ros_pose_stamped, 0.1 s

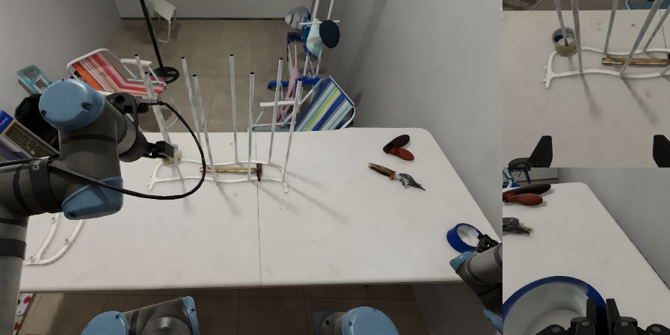R 295 -876 56, 85 -19 -49, -22 -97 0, 13. L 376 227 422, 46 0 -89, 0 -100 1, 88. Camera -60 -19 927, 62 -2 -78, -2 -100 1
right_pose: {position: {x: 0.2945, y: -0.8759, z: 0.0555}, orientation: {x: 0.857, y: -0.097, z: 0.504, w: 0.056}}
right_gripper: {position: 0.0126}
left_pose: {position: {x: 0.3757, y: 0.2268, z: 0.4225}, orientation: {x: 0.971, y: 0.002, z: 0.237, w: 0.002}}
left_gripper: {position: 0.0876}

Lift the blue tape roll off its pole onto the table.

right_pose: {position: {x: 0.2945, y: -0.8759, z: 0.0554}, orientation: {x: 0.856, y: -0.097, z: 0.505, w: 0.056}}
right_gripper: {position: 0.0287}
